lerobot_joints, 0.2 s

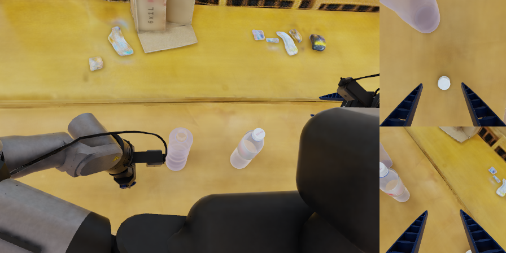R joints -4 -59 -16 -121 99 -74 51, 391 -271 267, 49 46 -74, 82 -53 20, 57. L joints -62 84 -93 -118 -104 -35 -56, 277 260 77, 9 -25 -96, -99 -8 -7, 67. Camera 0 206 958, 43 -13 -89, -6 -99 12
{"right_j1.pos": -3.9, "right_j2.pos": -59.3, "right_j3.pos": -16.2, "right_j4.pos": -121.2, "right_j5.pos": 99.4, "right_j6.pos": -73.6, "right_j7.pos": 51.0, "right_grip.pos": 57, "left_j1.pos": -62.4, "left_j2.pos": 83.7, "left_j3.pos": -93.5, "left_j4.pos": -117.6, "left_j5.pos": -104.4, "left_j6.pos": -35.4, "left_j7.pos": -55.8, "left_grip.pos": 67}

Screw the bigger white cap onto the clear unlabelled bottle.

{"right_j1.pos": -9.1, "right_j2.pos": -62.6, "right_j3.pos": -10.5, "right_j4.pos": -124.2, "right_j5.pos": 99.6, "right_j6.pos": -76.3, "right_j7.pos": 50.8, "right_grip.pos": 53, "left_j1.pos": -58.9, "left_j2.pos": 88.2, "left_j3.pos": -93.3, "left_j4.pos": -117.8, "left_j5.pos": -95.7, "left_j6.pos": -25.4, "left_j7.pos": -46.7, "left_grip.pos": 73}
